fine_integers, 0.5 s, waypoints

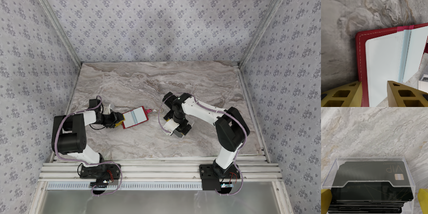R 224 -88 63, -5 5 -100, 67 74 0, 92. L 279 221 21, 28 -65 -70, 27 -65 71, 24. Camera -167 -1 955, 50 0 -87, 0 -100 0
22400,-8849,6313,-11035,-28690,-396,9234,27916,22105,2052,23151,4586,1992,2376

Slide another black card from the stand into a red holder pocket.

22434,-8720,6309,-11007,-28699,-392,8710,27644,22401,1276,23431,4670,1864,2322
